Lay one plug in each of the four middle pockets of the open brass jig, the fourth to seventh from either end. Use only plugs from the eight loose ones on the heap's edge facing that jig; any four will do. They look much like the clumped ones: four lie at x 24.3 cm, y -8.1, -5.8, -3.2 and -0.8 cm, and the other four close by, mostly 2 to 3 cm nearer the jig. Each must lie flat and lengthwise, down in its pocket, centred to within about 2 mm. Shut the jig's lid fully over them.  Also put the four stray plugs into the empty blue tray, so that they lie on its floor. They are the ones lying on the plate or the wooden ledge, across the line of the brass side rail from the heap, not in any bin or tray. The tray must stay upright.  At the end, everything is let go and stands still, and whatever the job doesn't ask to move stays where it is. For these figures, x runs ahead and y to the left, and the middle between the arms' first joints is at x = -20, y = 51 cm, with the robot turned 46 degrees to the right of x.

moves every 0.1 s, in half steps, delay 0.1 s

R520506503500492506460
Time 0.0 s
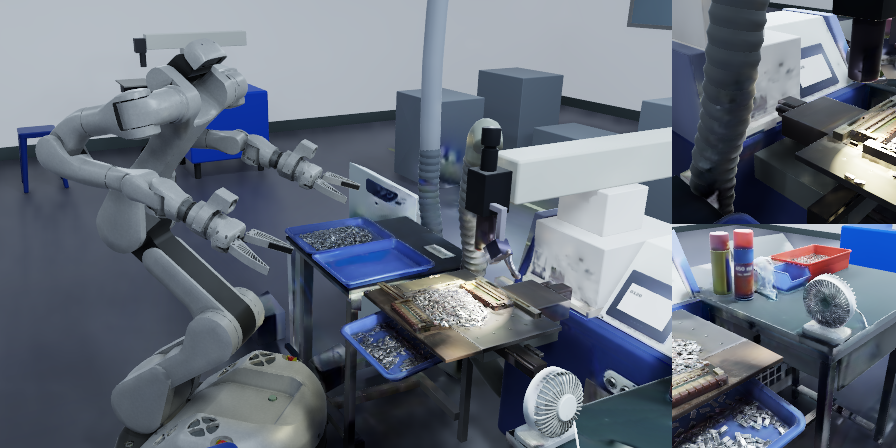C520 R467666617587535465464498407118e323622690 L514664740589534470467502406119e358615796

R541514508500484511460
R564514513498476513460
R575514513499474515460
R560504508500480511460
R562500507497480510466
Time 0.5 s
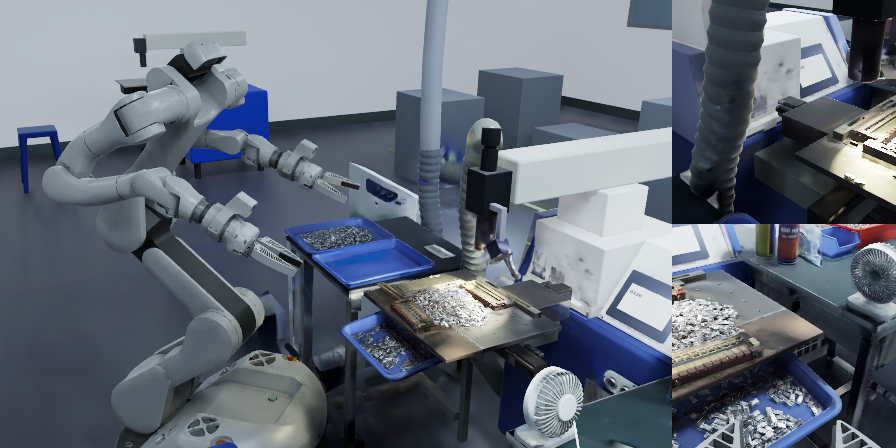C520 R477671619586546479479495402035e331639677 L514664740589534470467502406119e358615796

R568510511498474513482
R558506507498480511494
R560504501496480512500
R567514509499474515500e613544367
R559508504498480511500
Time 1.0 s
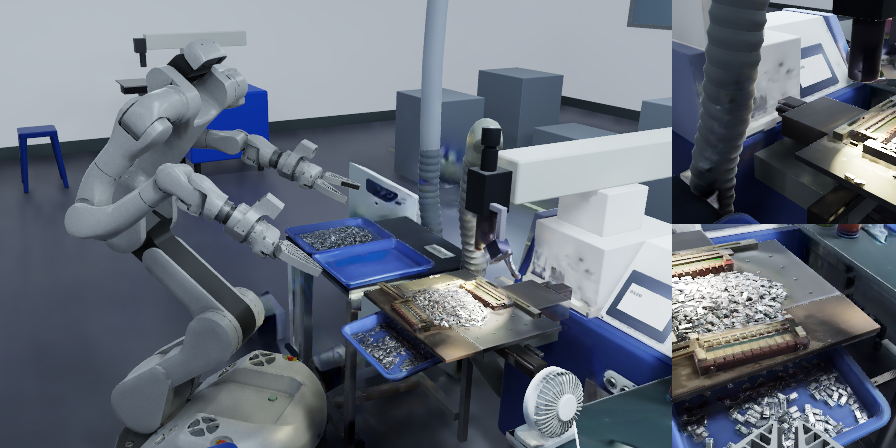C520 R492676623582557498501494400006e354657650 L514664740589534470467502406119e358615796

R559506498496482512500
R565514510499476515500
R556506496496480512500
R557506486494482513500
R565516497495476517500
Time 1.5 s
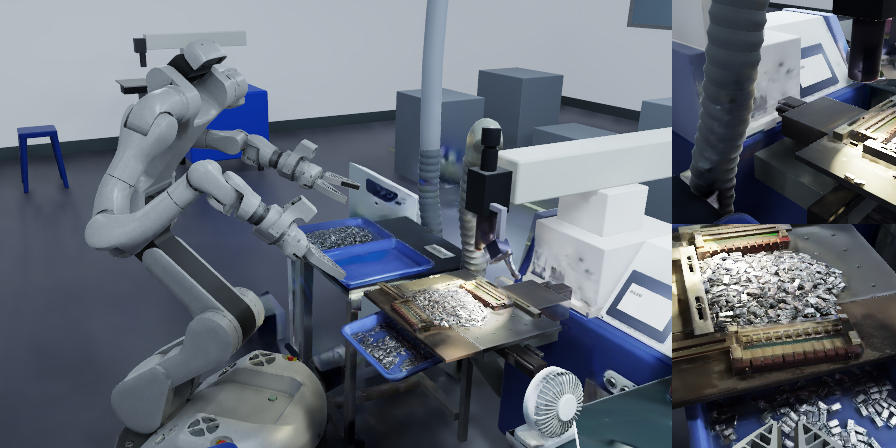C520 R505681627574566513521496402006e375656622 L514664740589534470467502406119e358615796

R557506488494482513500
R553496487495486508500
R549502499499484509500e557442430
R547498495499486509500e552436432
R547490476495490504500
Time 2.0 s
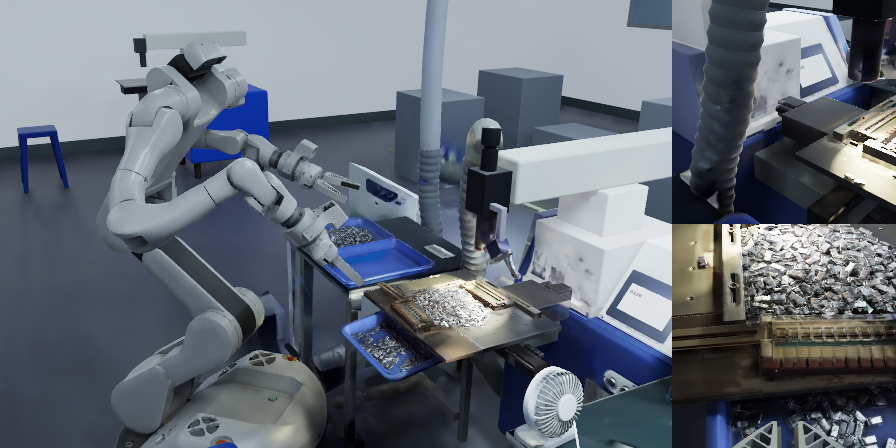C520 R516686629562575523536499407006e390645605 L514664740589534470467502406119e358615796

R533486486496494499500
R526488490498496501500
R523498498499494503500e525466474
R524494495499494503500e521460471
R523488487
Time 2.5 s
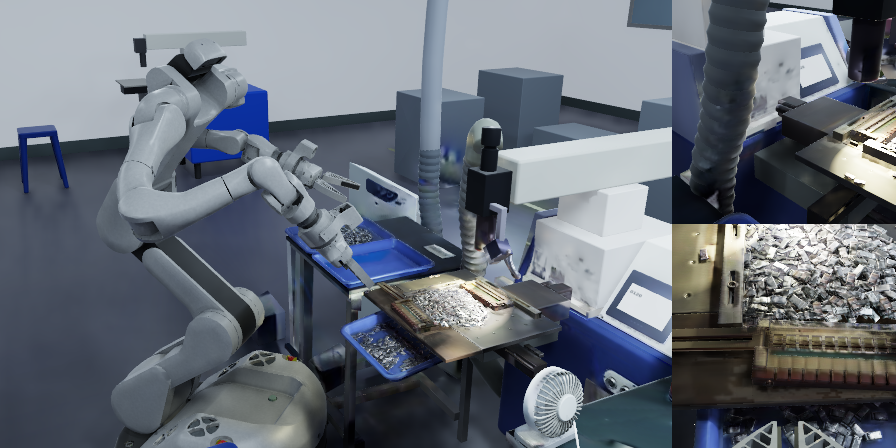C520 R521687628557578526542499409006e398637598 L514664740589534470467502406119e358615796

R521488492500498500500
R516496503501494502500e516476486
R518494498e517472481
R521488494499496498500
R515490494
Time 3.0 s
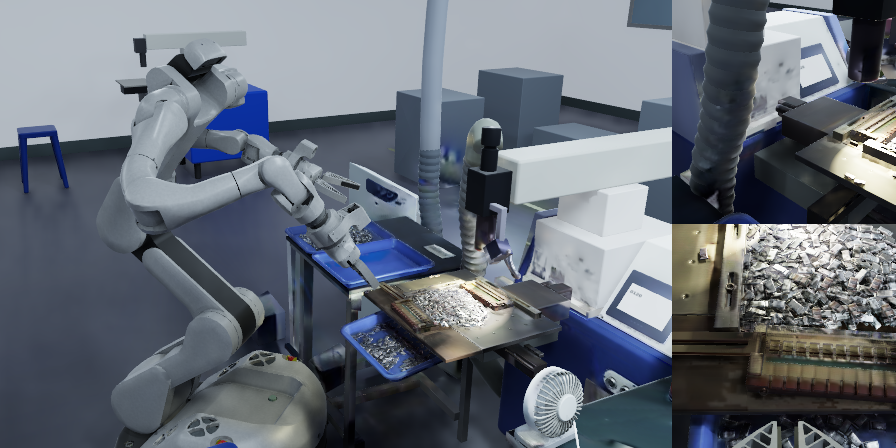C520 R524687629555579528545500411006e401632595 L514664740589534470467502406119e358615796

R509490497
R506494498
R504496499
R504496499
hold
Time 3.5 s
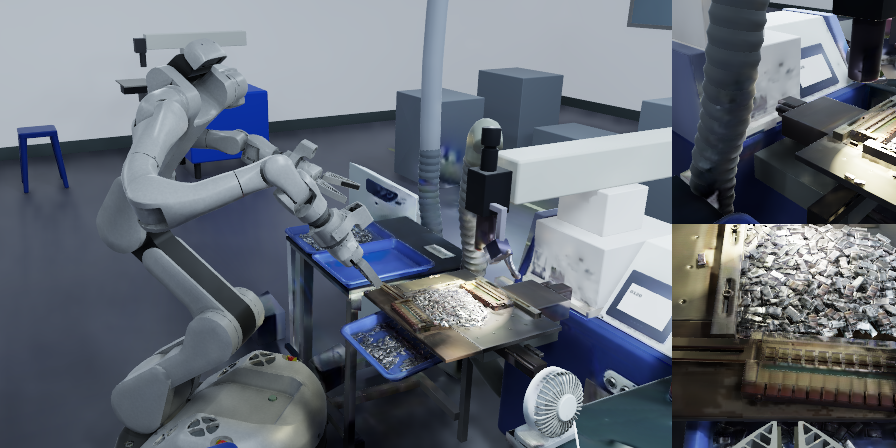C520 R525686628556578528546499411006e403631595 L514664740589534470467502406119e358615796

hold
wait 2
R513508500498502505500
R525518497496504508500
R545522496495508510500
R554524495494508513500
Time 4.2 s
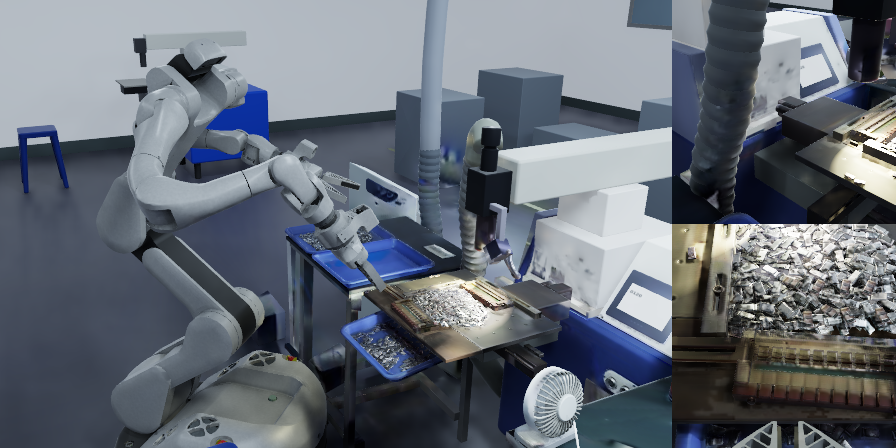C520 R529690627552582524543500410006e409632597 L514664740589534470467502406119e358615796

R541510502497504510500e563480509
R537504501496504506500e550474503
R539502490495506504500
R537504497498504505500
R525508499498504507500
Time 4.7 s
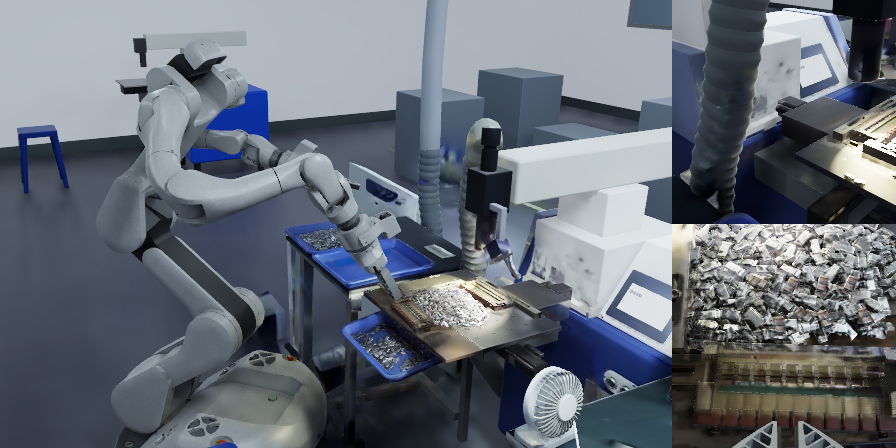C520 R538695627547586520539499408006e423629600 L514664740589534470467502406119e358615796

R517506500498502505500
R513506500497502503500e520478497
R509506501e516474492
R520494491498504501500
R517496494
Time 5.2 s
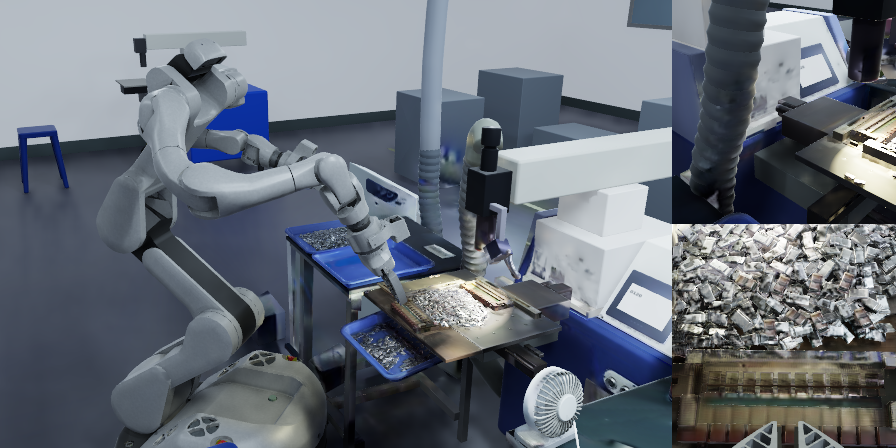C520 R542697626545588517538499407006e428626601 L514664740589534470467502406119e358615796

R510502503499500503500
R507506502499500504500e516480498
R507504502e512476493
R513490495
R507490495
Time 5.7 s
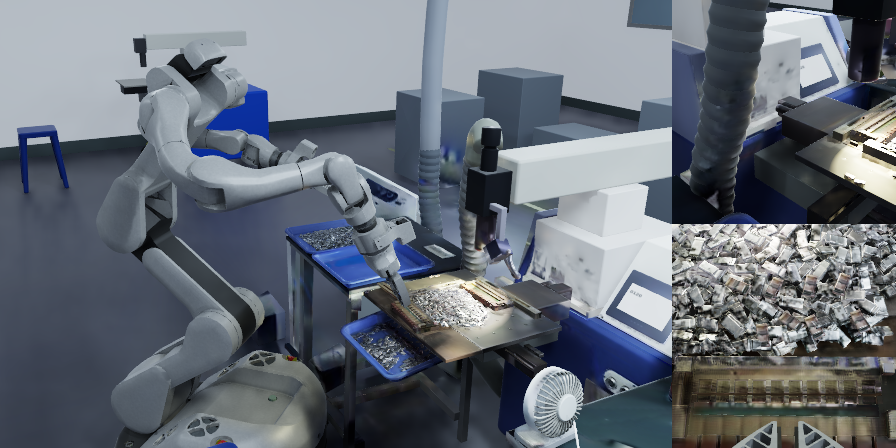C520 R543698626543589517537500407006e432623601 L514664740589534470467502406119e358615796

hold
hold
hold
hold
hold
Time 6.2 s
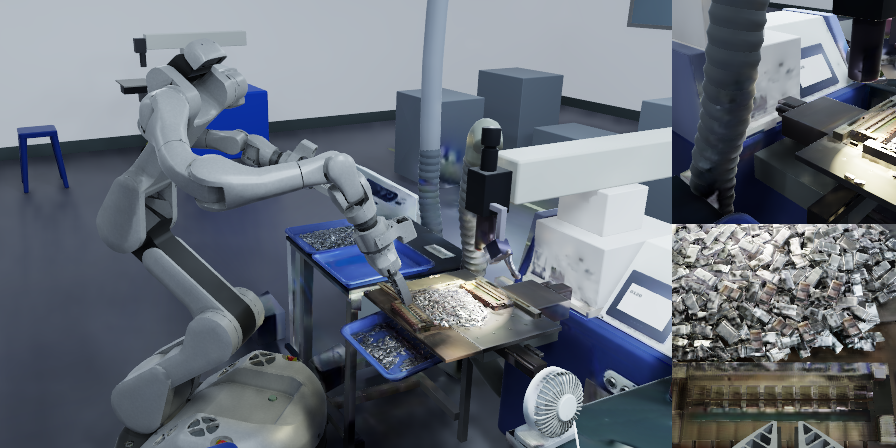C520 R543698626543589517537500407006e433623603 L514664740589534470467502406119e358615796

hold
R518502502499510498500
R535502502499518498500
R545514511502524499500
R552516513502526499500e541512547
R533518515503518501500e529500528
R536504506499516498500
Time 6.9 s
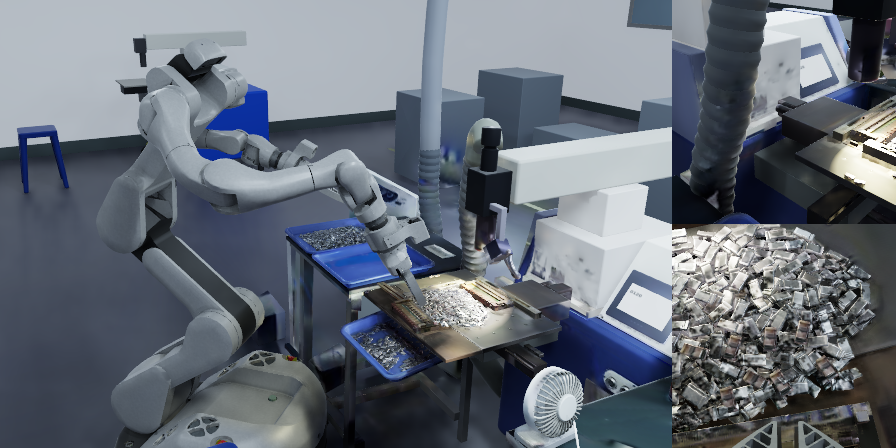C520 R554699627547588509519500402006e439626610 L514664740589534470467502406119e358615796

R540496500499518496500
R538500510501516497500
R526508512502512499500e516494515
R518506508502508499500e510490503
R521494494499508496500
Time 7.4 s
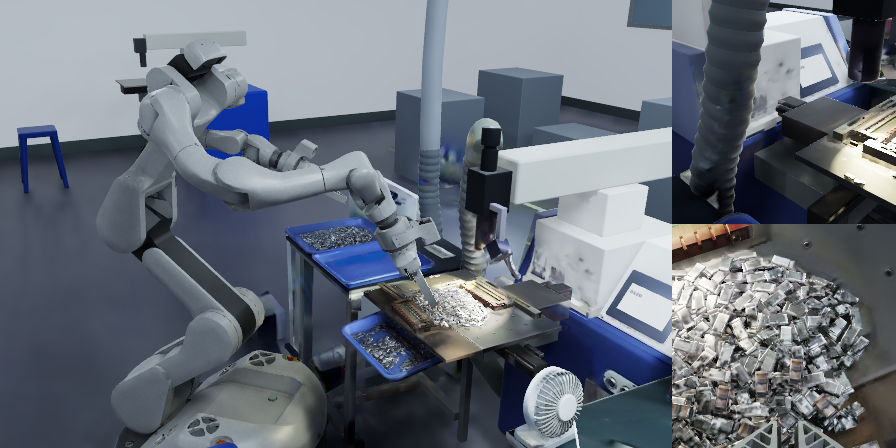C520 R561700628549587503507499400006e444625616 L514664740589534470467502406119e358615796

R520494497499508498500
R515500505
R514498503502504499500e507492502
R516496503501506497500e504492499
R516496496499506498500
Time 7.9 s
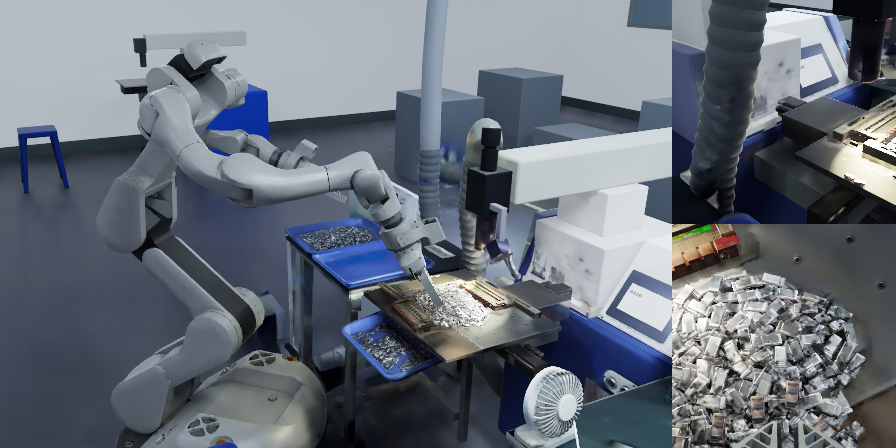C520 R565700628550587501502500400006e446624617 L514664740589534470467502406119e358615796

R511496496
R506498500
hold
hold
hold
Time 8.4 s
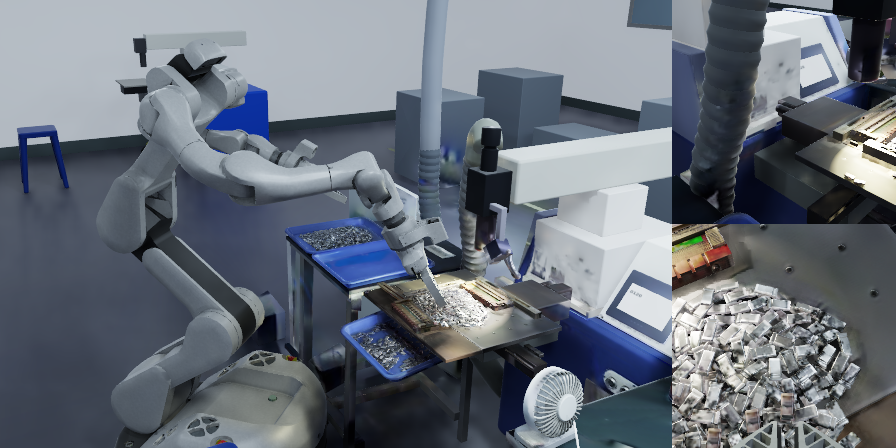C520 R566700628550587500501500400006e448623618 L514664740589534470467502406119e358615796

R515504501
R525508499
R529504502
R524500502
R520504501
R513506502
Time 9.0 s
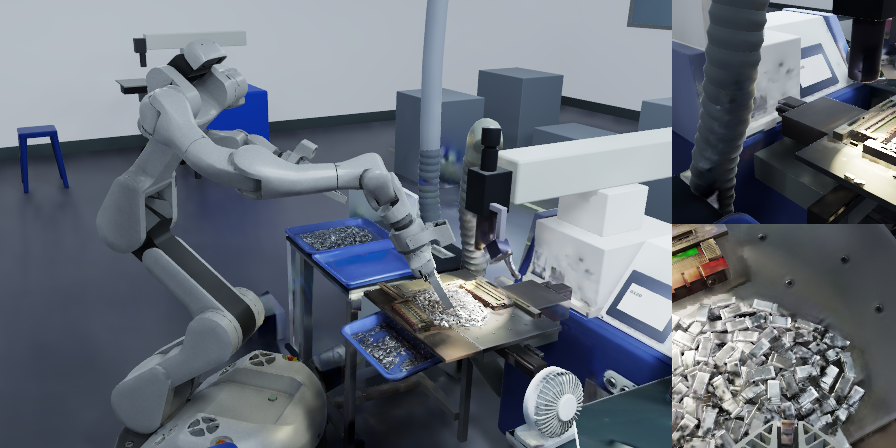C520 R571702628550587500501499400006e451621622 L514664740589534470467502406119e358615796

R511506500
R509506501
R509506501
R507506502
R504504501
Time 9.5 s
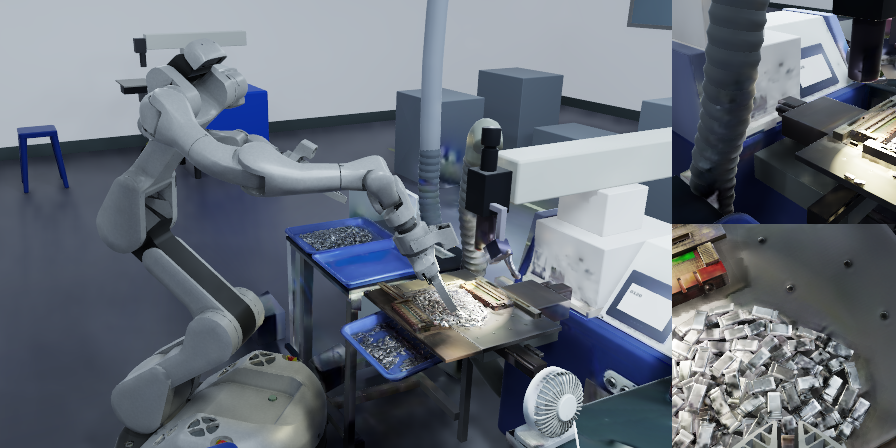C520 R573704628550587500501500400006e452620624 L514664740589534470467502406119e358615796

R502504499
hold
hold
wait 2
R502506499
R502510499
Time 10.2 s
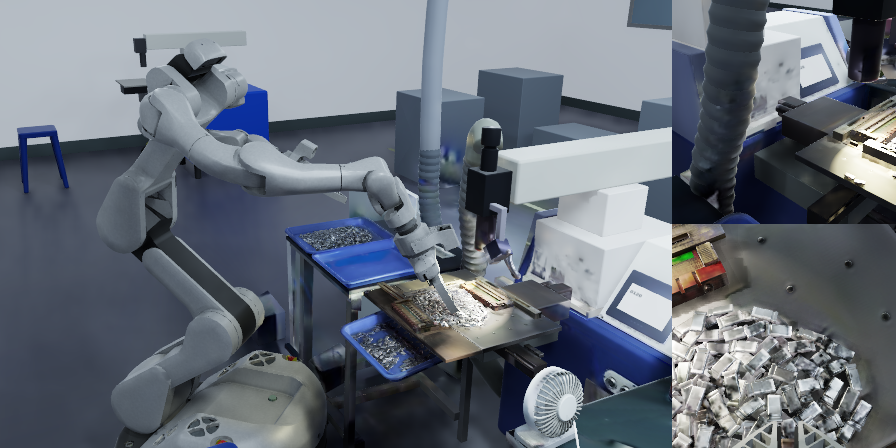C520 R573705628550587500501499400006e453620625 L514664740589534470467502406119e358615796

R500506500
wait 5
R500502500
hold
hold
hold
hold
R500502500500498500495
R500502500500498500495
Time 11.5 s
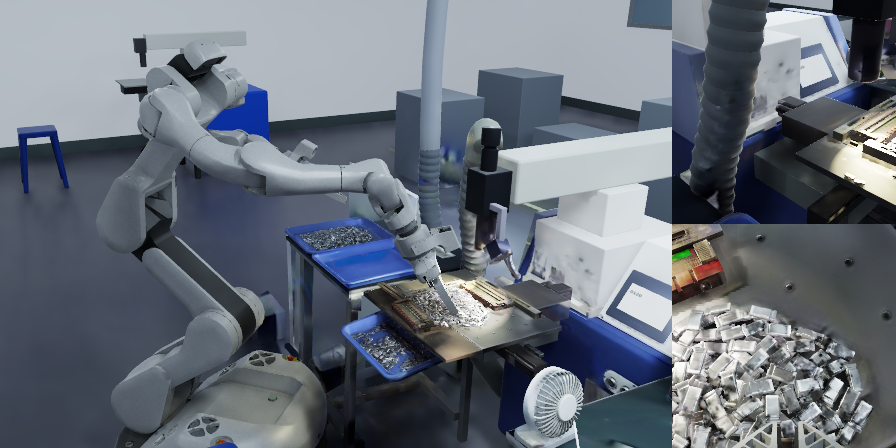C520 R574705628550586500501500400002e453620625 L514664740589534470467502406119e358615796

hold
R497502497
R497502497
R497494497500500500507
R497486497
R475480496500492500500
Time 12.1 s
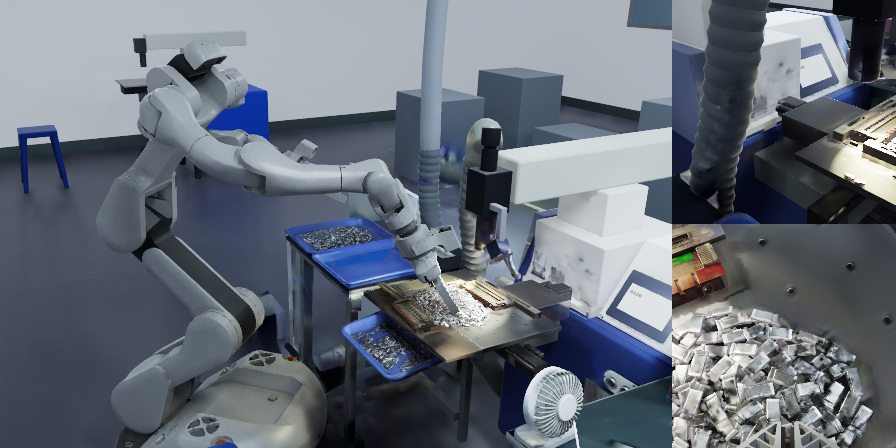C520 R574704627551586500501499400002e451620622 L514664740589534470467502406119e358615796

R453478494500482500500
R431488485501476502500
R424496483499474503500
R433500480499480503500
R443500483499482503500
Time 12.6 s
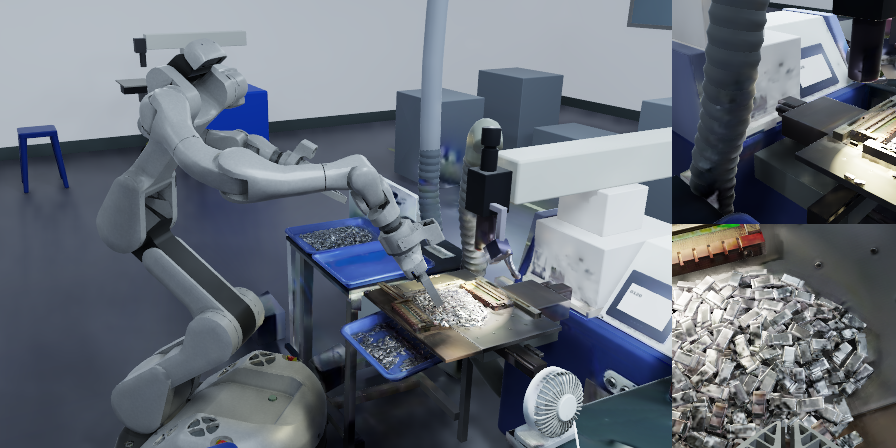C520 R561700627550586510520500402002e442620609 L514664740589534470467502406119e358615796

R450502484499484503500
R459500487498488501500
R472496489500490500500
R478496493500492500500
R489494493
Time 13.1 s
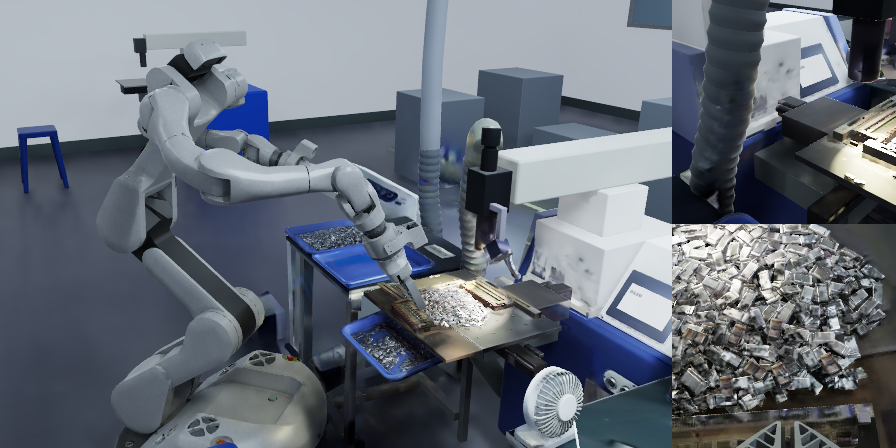C520 R551701625547587515531500405002e434619601 L514664740589534470467502406119e358615796

R494492496499496498500
R492494496
R490494495499496498500
R490496497500494500500e490486484
R490498497e491486486
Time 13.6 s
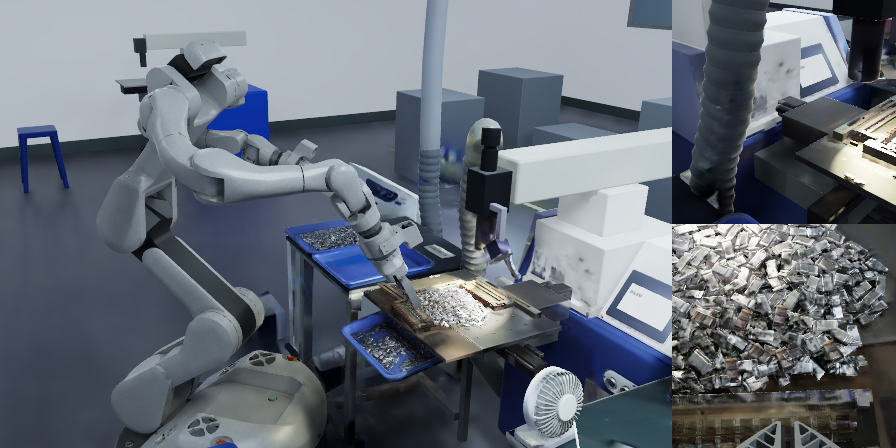C520 R548702625546587517535500406002e431618598 L514664740589534470467502406119e358615796

R498486494499496498500
R499488496
R499494496
R501494497
R502496499
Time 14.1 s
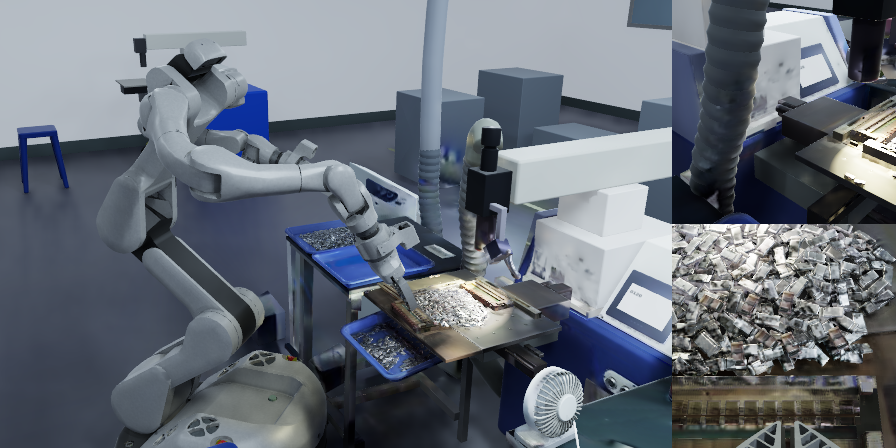C520 R547700625547587518537499407002e430617597 L514664740589534470467502406119e358615796

R504496499
R504496499
hold
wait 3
R513506506500500500509
R521510510
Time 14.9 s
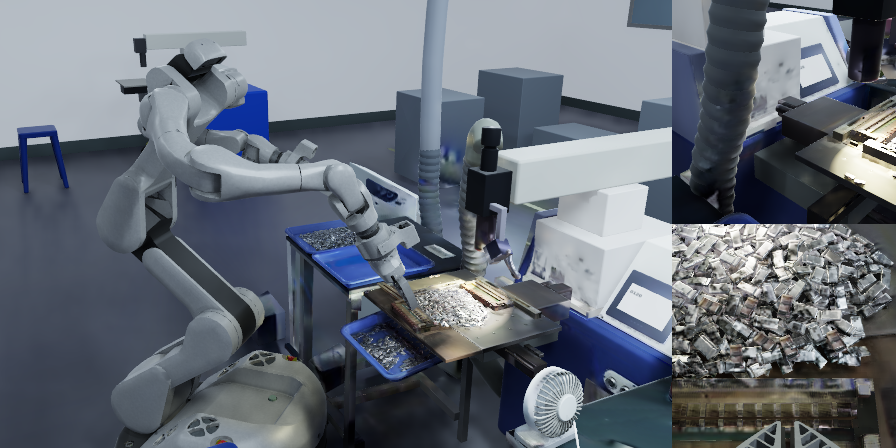C520 R548700624547587517537499407003e431617597 L514664740589534470467502406119e358615796

R524510513
R519506510
R514508508
R508508505
R508510504
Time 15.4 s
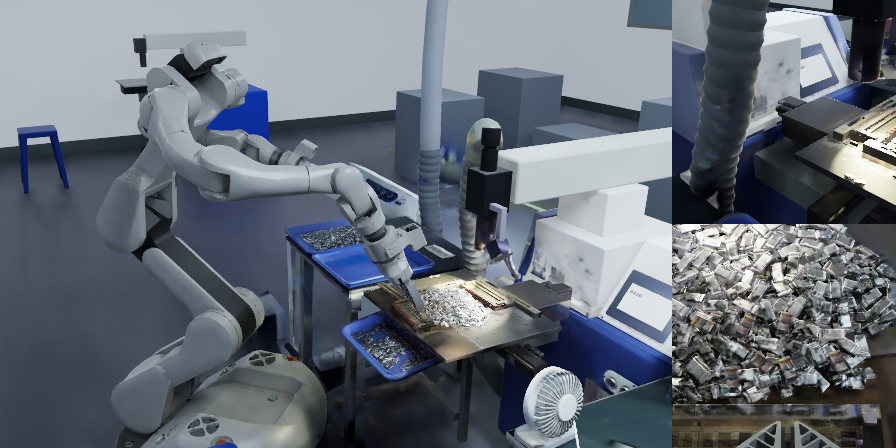C520 R552702626547587518537499407003e434617600 L514664740589534470467502406119e358615796

R506510504
R506510504
R504508505
R501508504
R499508503
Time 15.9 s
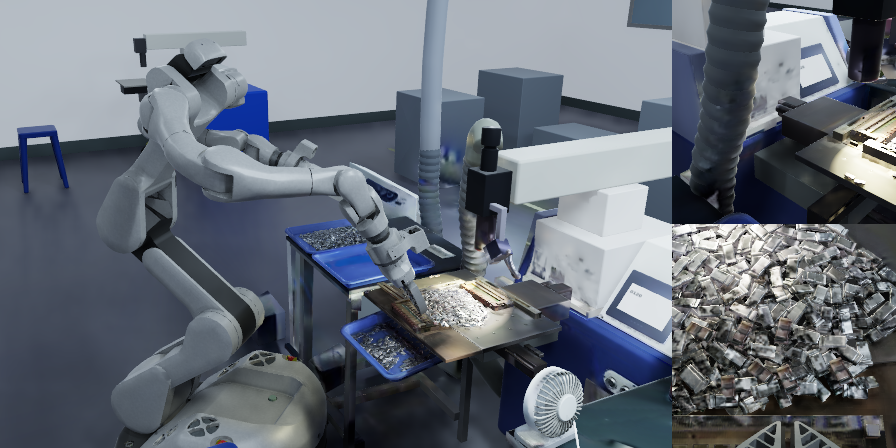C520 R554704627547586518537499407003e435618602 L514664740589534470467502406119e358615796

R496508501
R496506501
R496506501
R496506501
R496506501
R496506501
R498504501
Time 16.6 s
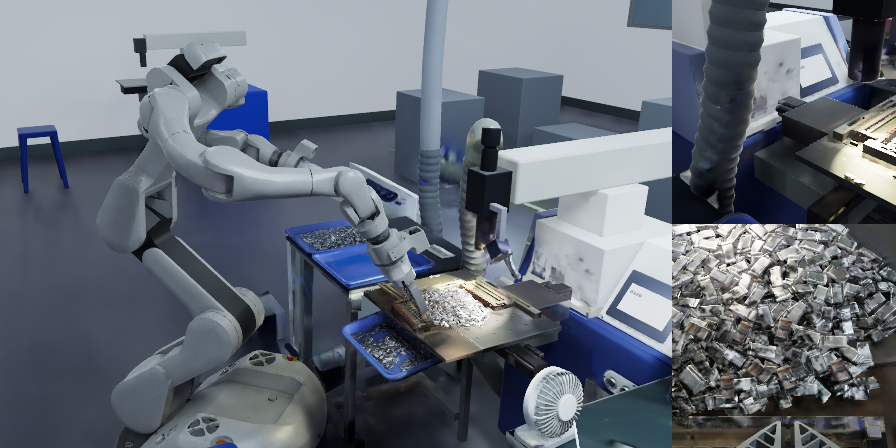C520 R554704627547586518537499407003e436618602 L514664740589534470467502406119e358615796

hold
hold
hold
R498500501500500500514
R500500500500500500507
hold
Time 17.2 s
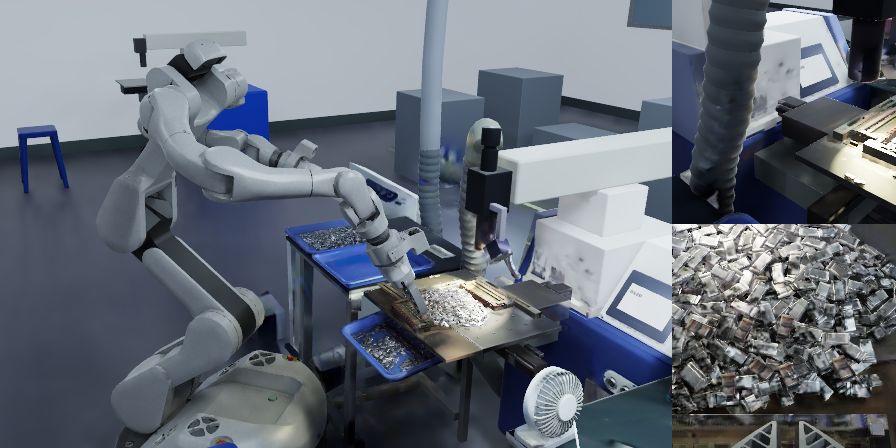C520 R553705627547587518537499407009e435618602 L514664740589534470467502406119e358615796

hold
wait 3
R500492500
R500484500
R513474506501508502500
R528468511499518503500
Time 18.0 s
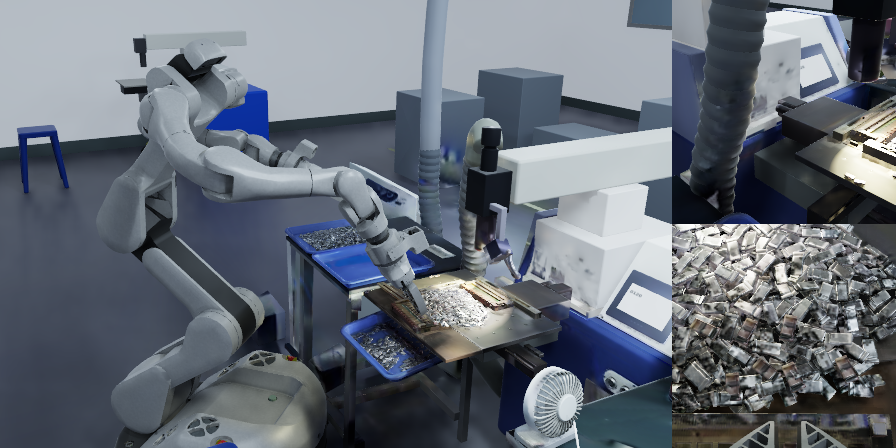C520 R554703627547587517535500406009e437618603 L514664740589534470467502406119e358615796

R530476519499520504500
R523488521499516504500
R517494517499514504500
R512498515499510504500
R506502511499506504500
